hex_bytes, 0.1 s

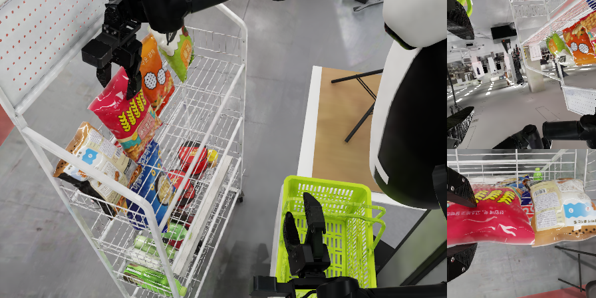R -272 722 735, -25 97 -5, -91 -22 36, 53. L 161 766 450, -8 -8 99, 24 -97 -6, 96. Camera 923, 0 79 61, 100 0 0

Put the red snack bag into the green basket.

8037CB7CE81D7FF8059B5800800800800800800000
